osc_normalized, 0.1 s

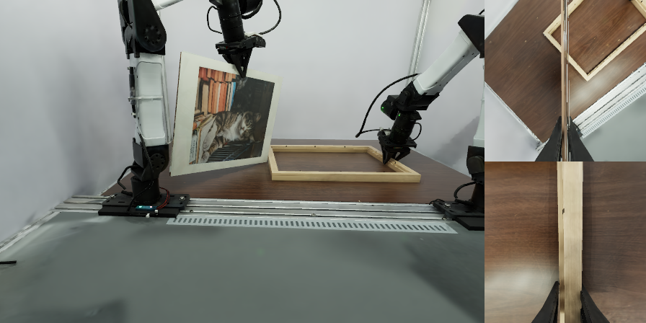R 347 -342 18, 33 0 -94, 2 -100 1, 26. L 221 179 315, 28 -19 -94, -67 -74 -5, 9. Camera -560 130 303, 95 6 -31, 6 -100 0

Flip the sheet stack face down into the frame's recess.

[0.000, 0.000, 0.000, 0.000, 0.000, 0.000, 0.76, 0.009, -0.008, 0.023, -0.025, -0.019, -0.002, 1.00]
